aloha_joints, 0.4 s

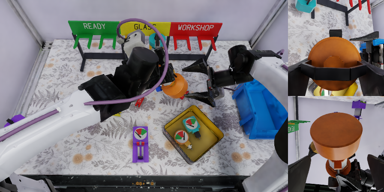R joints -1 108 84 -60 -56 90, 364 -146 195, 6 84 -55, -99 0 -11, 97. L joints -49 95 83 -16 -23 -49, 361 -40 260, 83 -35 -43, -7 -83 55, 77. Camera 14 7 708, 50 0 -87, 1 -100 1
[-0.862, 1.667, 1.450, -0.280, -0.394, -0.859, 0.78, -0.016, 1.885, 1.471, -1.054, -0.985, 1.571, 0.99]

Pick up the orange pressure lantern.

[-0.862, 1.667, 1.450, -0.280, -0.394, -0.858, 0.36, 0.061, 1.920, 1.435, -0.908, -0.940, 1.663, 1.00]
